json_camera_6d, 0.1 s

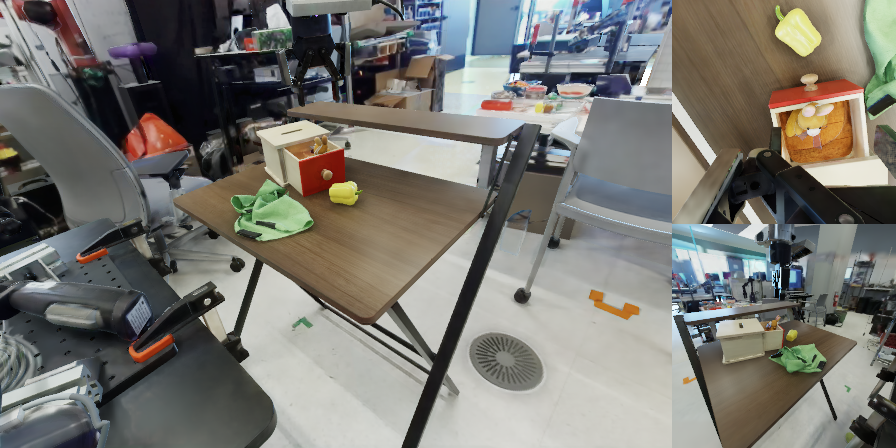R -34 -253 668, 9 85 53, -92 27 -27, 71. Camera 335, -9 -85 -52
{"arm": {"position": [-0.034, -0.253, 0.668], "rotation": [0.370, 0.462, -0.806, -0.925, 0.266, -0.272], "gripper": 0.071}}

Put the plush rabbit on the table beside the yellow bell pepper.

{"arm": {"position": [-0.036, -0.245, 0.685], "rotation": [0.385, 0.451, -0.805, -0.918, 0.273, -0.286], "gripper": 0.056}}
